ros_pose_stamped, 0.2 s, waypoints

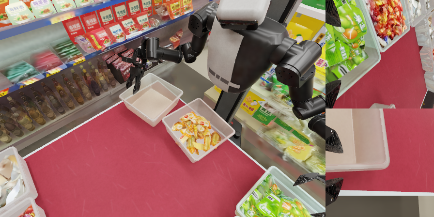R 386 -424 95, 61 25 -75, 17 -97 -18, 45. L 266 545 213, 70 -42 -58, -50 -86 1, 92. Camera 733 300 928, -40 -46 -79, -76 65 0
right_pose: {position: {x: 0.3862, y: -0.4236, z: 0.0954}, orientation: {x: -0.935, y: -0.048, z: -0.333, w: 0.115}}
right_gripper: {position: 0.0449}
left_pose: {position: {x: 0.2663, y: 0.5451, z: 0.2131}, orientation: {x: 0.859, y: -0.230, z: 0.440, w: 0.124}}
left_gripper: {position: 0.0924}

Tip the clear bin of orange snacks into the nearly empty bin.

right_pose: {position: {x: 0.3752, y: -0.4339, z: 0.1312}, orientation: {x: -0.936, y: -0.048, z: -0.332, w: 0.112}}
right_gripper: {position: 0.0464}
